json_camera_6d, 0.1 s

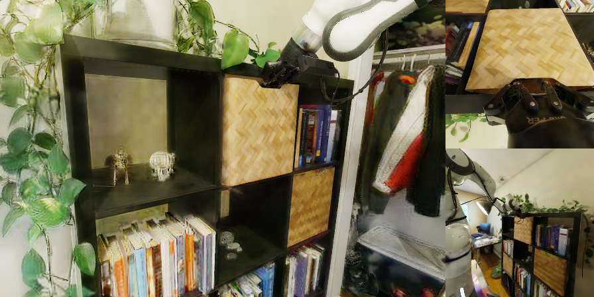R 148 -198 780, -44 55 71, -81 9 -57, 45. Camera 257, 3 -98 -19
{"arm": {"position": [0.148, -0.198, 0.780], "rotation": [0.378, 0.829, -0.412, -0.815, 0.086, -0.573], "gripper": 0.045}}

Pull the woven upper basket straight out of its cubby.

{"arm": {"position": [0.155, -0.175, 0.768], "rotation": [0.442, 0.741, -0.505, -0.809, 0.088, -0.581], "gripper": 0.045}}
